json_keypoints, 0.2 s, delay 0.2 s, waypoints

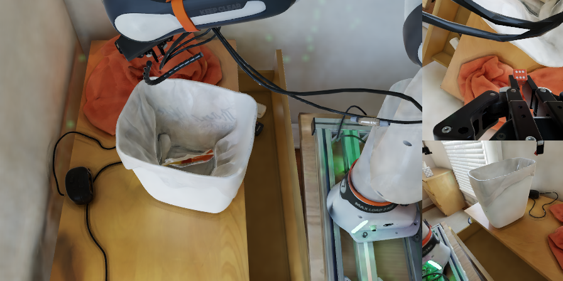R 485 -166 346, -17 -16 -97, 82 52 -22, 14. Camera 332 433 1022, 4 -51 -86, -100 -7 0
{"arm": {"points": [504.7, -146.7, 463.0, 471.1, -174.4, 350.0, 498.7, -157.0, 342.4]}}

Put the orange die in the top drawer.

{"arm": {"points": [441.6, -181.6, 435.0, 418.9, -200.5, 318.2, 434.6, -187.5, 314.9]}}
